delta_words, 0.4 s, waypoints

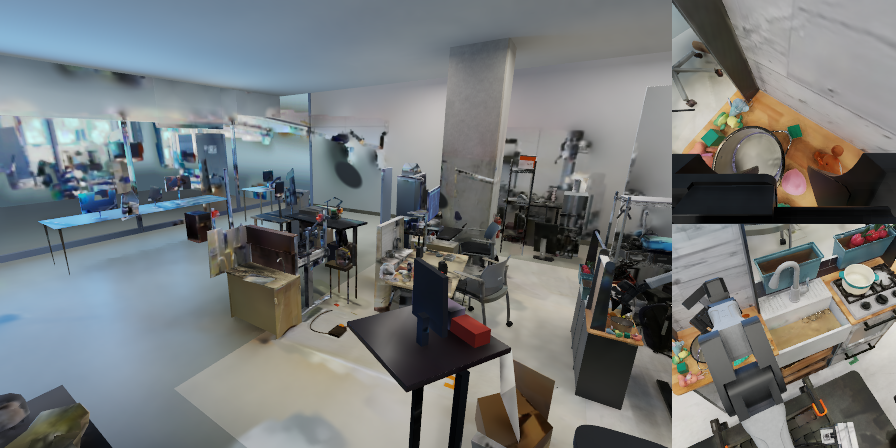R 2066 1221 2120, -63 78 0, 2 1 100, 74. Camera 1475, 0 25 97, 100 0 0

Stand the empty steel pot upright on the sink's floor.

R left 7 down 33 near 4 cw 1 close 15
